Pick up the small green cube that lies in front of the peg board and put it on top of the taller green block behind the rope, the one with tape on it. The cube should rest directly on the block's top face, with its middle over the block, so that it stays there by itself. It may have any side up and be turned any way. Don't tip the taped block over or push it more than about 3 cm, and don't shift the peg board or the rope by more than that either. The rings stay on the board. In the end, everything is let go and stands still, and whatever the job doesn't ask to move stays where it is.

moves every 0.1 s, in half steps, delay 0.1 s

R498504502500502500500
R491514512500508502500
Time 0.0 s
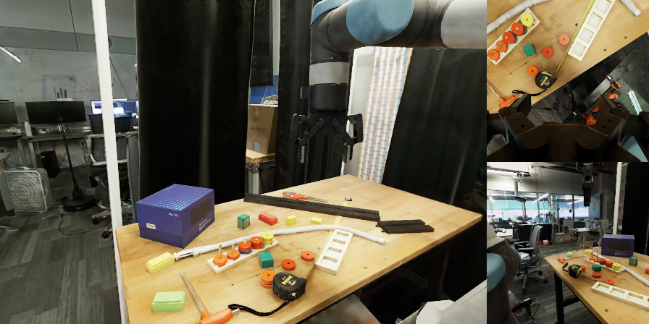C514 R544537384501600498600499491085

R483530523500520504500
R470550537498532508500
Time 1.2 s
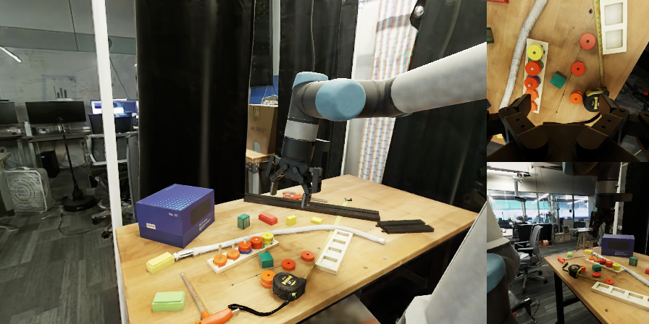C514 R526569402483598496570509429085

R441634511477578515500
R448620503477570513500
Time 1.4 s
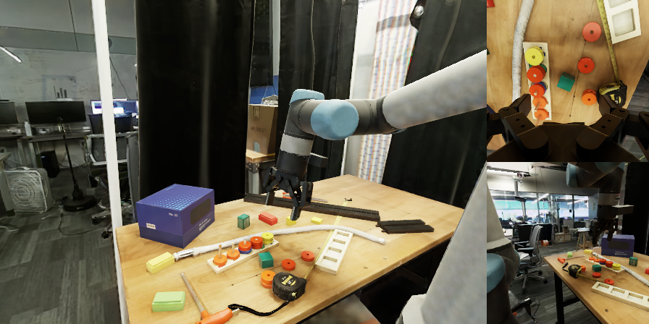C514 R522577404478597495555508417085

R456604498479560511500
R464586492482548509500
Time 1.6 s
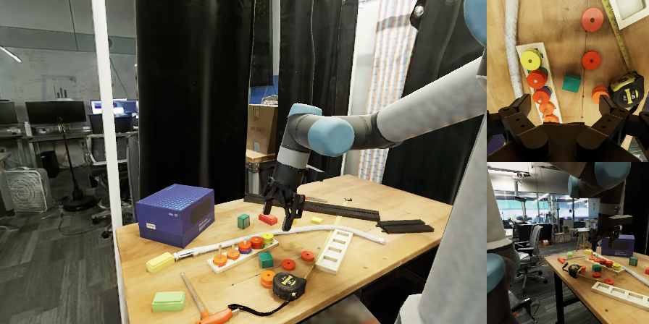C514 R519584404475597494542506409085

R474564491486536507500
R482542491490522503500
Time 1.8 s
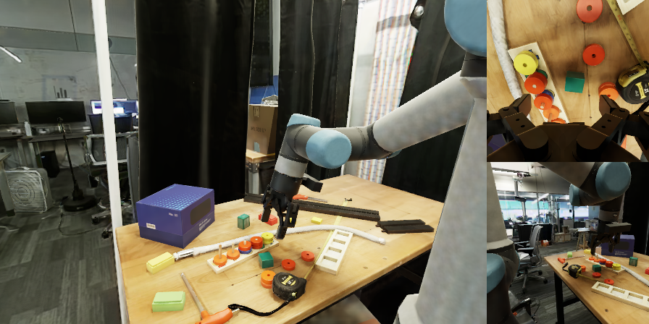C514 R517589404472596494531503405085

R490528491494512502500
R494516494496506502500
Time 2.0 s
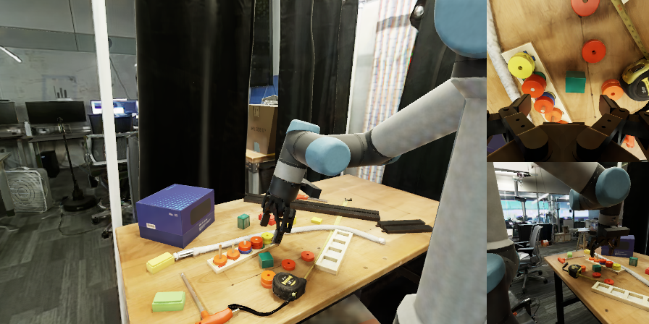C514 R516592404470595493526501403085

R498512494
R498508494
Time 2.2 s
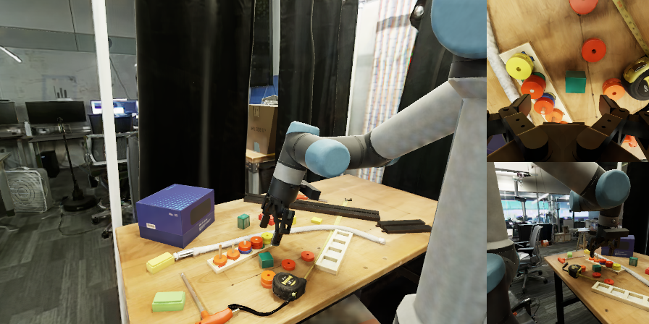C514 R515593404470595493524501403085

R500508494
R500506494
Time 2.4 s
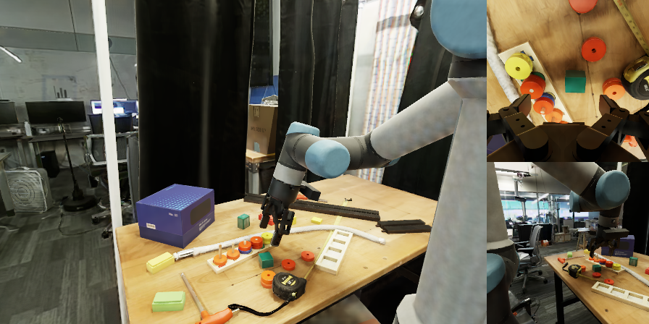C514 R515593404470595493524501403085

R500504496
hold
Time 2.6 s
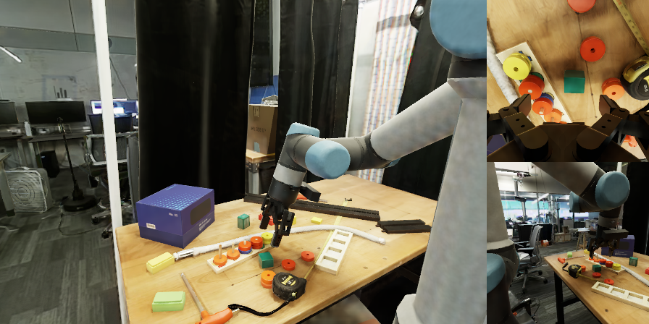C514 R515593404470595493524500403085

hold
hold
